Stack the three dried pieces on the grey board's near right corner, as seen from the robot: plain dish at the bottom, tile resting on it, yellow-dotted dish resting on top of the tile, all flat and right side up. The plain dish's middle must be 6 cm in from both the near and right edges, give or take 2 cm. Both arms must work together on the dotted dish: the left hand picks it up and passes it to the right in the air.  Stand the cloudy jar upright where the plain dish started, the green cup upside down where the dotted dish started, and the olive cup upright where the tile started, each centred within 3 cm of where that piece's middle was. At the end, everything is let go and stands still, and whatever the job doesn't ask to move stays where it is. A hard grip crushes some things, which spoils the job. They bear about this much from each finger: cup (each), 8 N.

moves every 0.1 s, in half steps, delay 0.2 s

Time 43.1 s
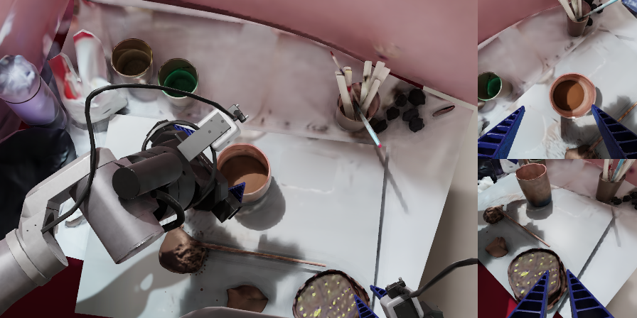C576 R549792271456562565585507552026e608697191 L499780317543580542568501427095e419717249

L476510534502464498500
L476510534502462500500
L478508533502462500500
L478508533502464498500
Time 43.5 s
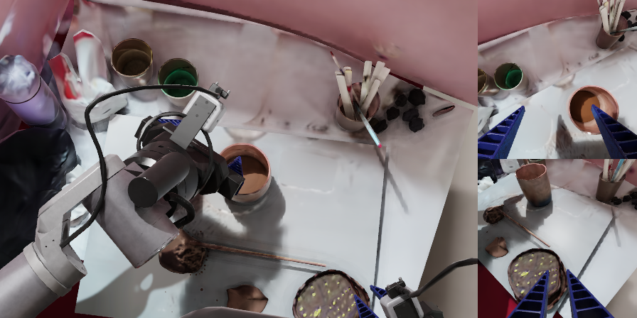C576 R549792271456562565585507552026e608697191 L494781325532578554585502447095e426721245

L476510534502464498500
L476512534502462500500
L478510533502462500500
L478508533502464498500e526494530
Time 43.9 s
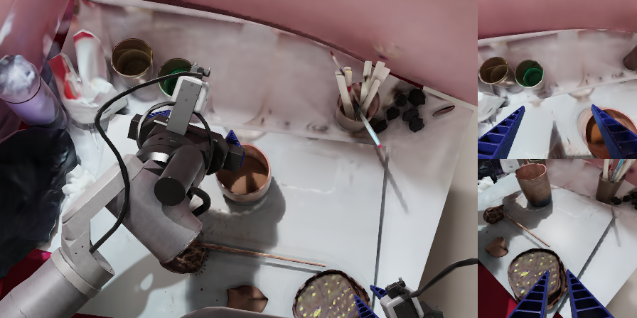C576 R549792271456562565585507552026e608697191 L490782332516576562596502473095e434724243

L476508534502464498500e519488541
L476506538502464502500
L482508535502464500500
L482516531502472500500e525484541
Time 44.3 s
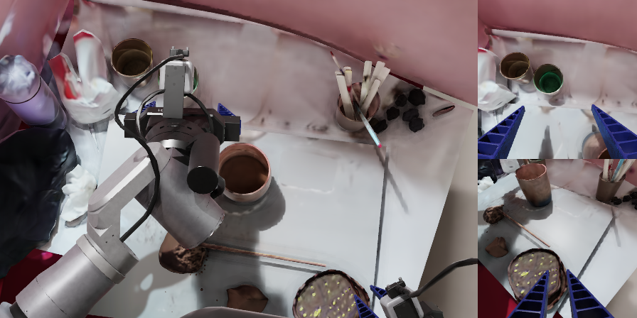C576 R549792271456562565585507552026e608697191 L485784339499575566600501500095e441723247

L484526525500482500500e509482544
L487520519500490502500
L495518512
L498518508
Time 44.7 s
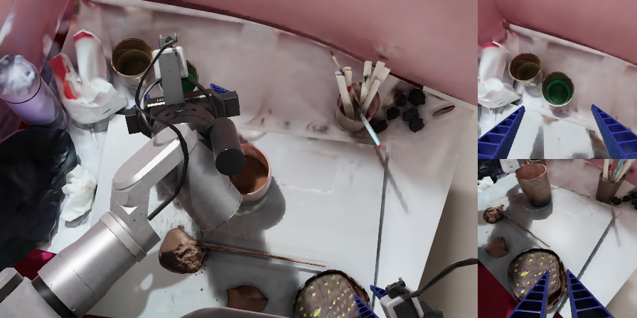C576 R549792271456562565585507552026e608697191 L482787345488574566598500519095e447721254

L497516508e492486527
L498514506e488484529
L497510508
L498512506
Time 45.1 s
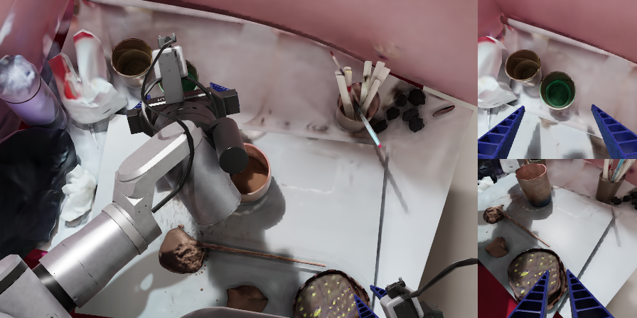C576 R549792271456562565585507552026e608697191 L482791347487574566598499520095e447719257

L498514506
L500510504
L500504502e495490516
Le493490516
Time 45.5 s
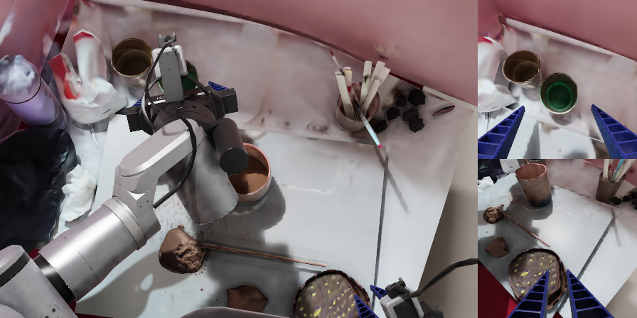C576 R549792271456562565585507552026e608697191 L481794348487574566598500520095e447718259

L496498504
hold
hold
hold
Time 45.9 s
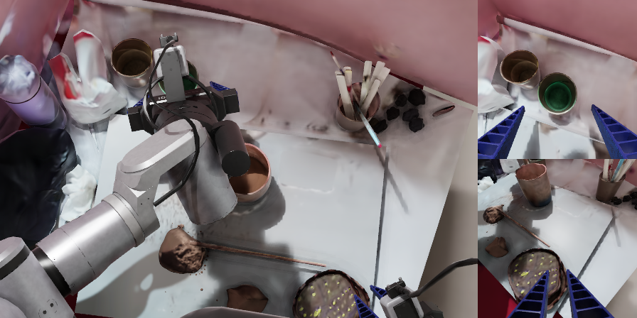C576 R549792271456562565585507552026e608697191 L482794348487574566598500519095e447717261

hold
L497514510500500500484
L495528518500500500484
L497528516500500500490
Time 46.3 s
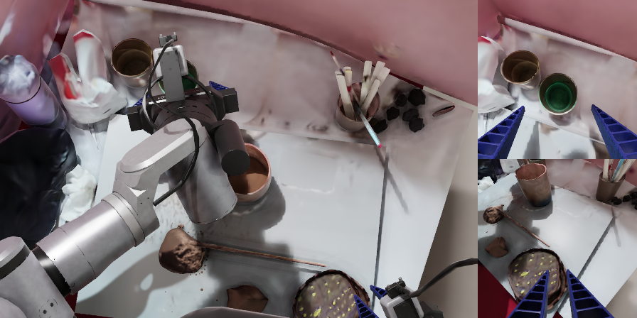C576 R549792271456562565585507552026e608697191 L481794349487574566598500520092e447717261

L499520514
L499516512e515484521
L499514510e513484521
L497510512
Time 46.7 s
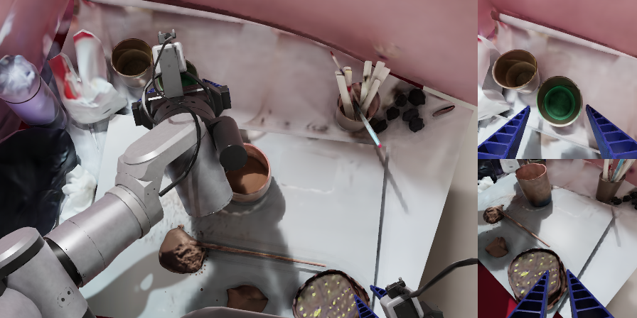C576 R549792271456562565585507552026e608697191 L481800351487574566598499520079e451715264

L498510508
L502510506
L502512508
L500508506
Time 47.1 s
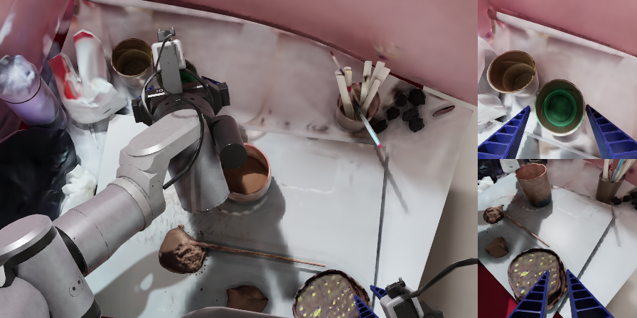C576 R549792271456562565585507552026e608697191 L480802353487574566598500520079e453713266

hold
hold
hold
hold
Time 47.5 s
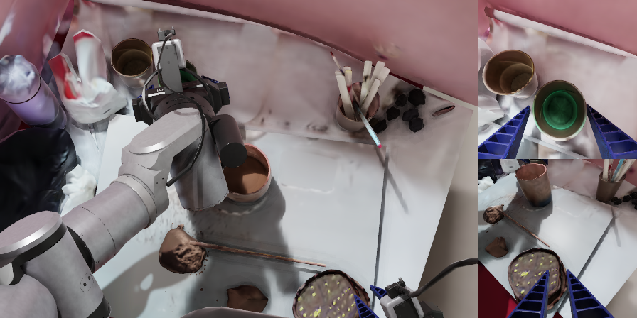C576 R549792271456562565585507552026e608697191 L480803354487574566598500520079e456712267

L502500500500500500495
L502500500500500500495
L502498500500500500495
L502500500500500500495
L502500500500500500495
L500500500500500500495
